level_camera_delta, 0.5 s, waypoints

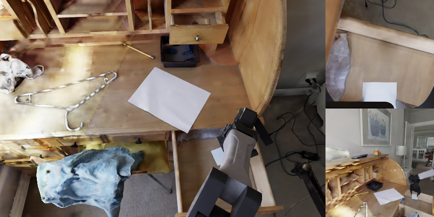R 239 766 234, 35 93 13, 31 2 -95, 55. Camera 912, 0 87 49, 100 0 0

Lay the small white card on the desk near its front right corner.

R492430509504427490496
